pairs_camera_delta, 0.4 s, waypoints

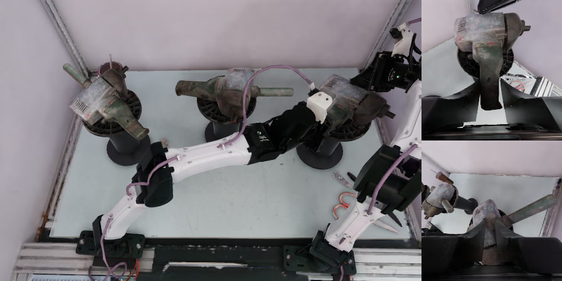R 410 -170 856, -45 -39 80, 89 -9 45, 24. L 299 -33 852, 77 -34 54, 62 58 -53, 47. Camera 967, -4 -52 -85

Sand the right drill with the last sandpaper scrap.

R: position x=+15 y=+21 z=-9 rotation rx=-3.0 ry=+3.2 rz=+1.5 grip=-24 | L: position x=-2 y=-1 z=+1 rotation rx=-0.5 ry=+0.5 rz=-0.1 grip=-46
